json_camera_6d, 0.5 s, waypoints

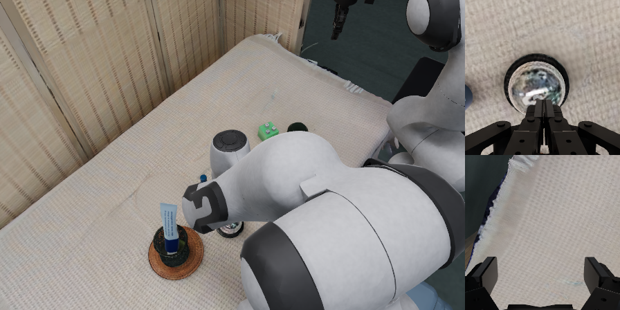R 343 -417 1159, -2 57 82, -23 80 -55, 72. L -3 160 969, 1 58 81, 60 65 -47, 1. Camera 986, 1 -56 -83
{"right": {"position": [0.343, -0.417, 1.159], "rotation": [0.973, 0.200, -0.118, -0.231, 0.800, -0.554], "gripper": 0.072}, "left": {"position": [-0.003, 0.160, 0.969], "rotation": [0.802, -0.489, 0.343, 0.597, 0.651, -0.470], "gripper": 0.001}}

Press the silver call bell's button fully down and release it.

{"right": {"position": [0.343, -0.417, 1.159], "rotation": [0.973, 0.200, -0.118, -0.231, 0.800, -0.554], "gripper": 0.072}, "left": {"position": [-0.008, 0.156, 0.973], "rotation": [0.801, -0.488, 0.347, 0.599, 0.661, -0.452], "gripper": 0.000}}
